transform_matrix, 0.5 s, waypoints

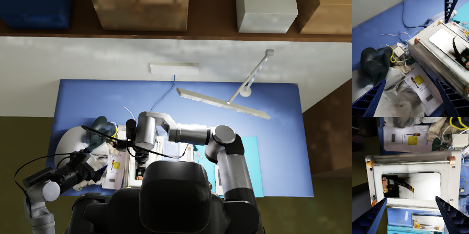R 251 124 190, -17 23 -96, 99 -1 -17, 90. L 234 309 200, 56 -47 -68, -64 -77 0, 94. Camera 50 -23 1340, 32 0 -95, 2 -100 0
right matrix: 0.045 0.985 -0.166 0.251 0.974 -0.006 0.228 0.124 0.224 -0.172 -0.959 0.190; gripper: 0.090
left matrix: 0.519 -0.643 0.563 0.234 -0.436 -0.766 -0.472 0.309 0.735 0.000 -0.678 0.200; gripper: 0.094

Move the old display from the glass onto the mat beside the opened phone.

right matrix: 0.053 0.984 -0.171 0.248 0.975 -0.013 0.224 0.130 0.218 -0.179 -0.960 0.166; gripper: 0.041
left matrix: 0.519 -0.642 0.564 0.234 -0.435 -0.767 -0.472 0.309 0.735 -0.001 -0.678 0.200; gripper: 0.093
